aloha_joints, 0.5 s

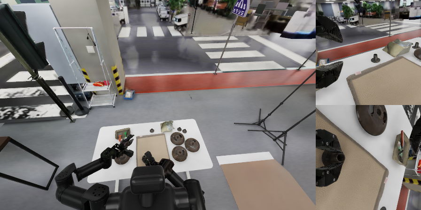R joints -6 -18 41 -120 -29 56 -21, 395 59 49, 61 44 -66, 58 -81 0, 24. L joints -57 69 -85 -119 -21 23 -6, 545 168 181, 77 -45 -45, -39 23 -89, 45. Camera -67 -39 1278, 69 -4 -73, -5 -100 0
[-0.996, 1.204, -1.489, -2.070, -0.361, 0.393, -0.108, 0.48, -0.102, -0.321, 0.722, -2.089, -0.514, 0.982, -0.373, 0.25]

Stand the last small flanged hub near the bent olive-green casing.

[-0.996, 1.204, -1.489, -2.070, -0.361, 0.393, -0.108, 0.49, -0.261, -0.261, 0.569, -2.040, -0.647, 1.112, -0.422, 0.00]
